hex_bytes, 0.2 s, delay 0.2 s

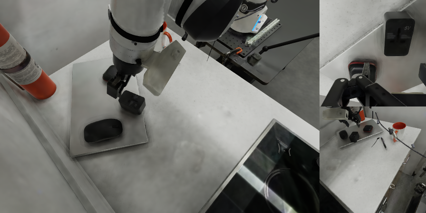R -100 414 293, -26 96 13, -45 0 -89, 74. Camera 530, 0 88 47, 100 0 0

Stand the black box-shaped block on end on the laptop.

87C84F7FA7F96E47E71C3
